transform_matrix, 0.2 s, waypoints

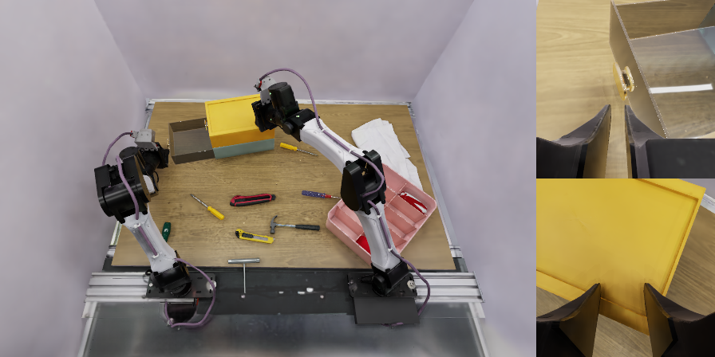R 534 62 165, 69 49 -53, 57 -82 -1, 42. L 477 427 52, 96 -13 -25, -10 -99 12, 12. Camera -156 50 961, 49 -1 -87, 0 -100 1
right matrix: 0.443 0.574 0.689 0.534 0.295 -0.819 0.492 0.062 0.847 -0.014 -0.532 0.165; gripper: 0.042
left matrix: 0.261 -0.102 0.960 0.477 0.086 -0.988 -0.129 0.427 0.961 0.116 -0.249 0.052; gripper: 0.012

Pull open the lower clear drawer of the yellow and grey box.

right gripper: 0.043
left matrix: 0.263 -0.080 0.961 0.439 0.067 -0.993 -0.101 0.432 0.962 0.091 -0.256 0.063; gripper: 0.011
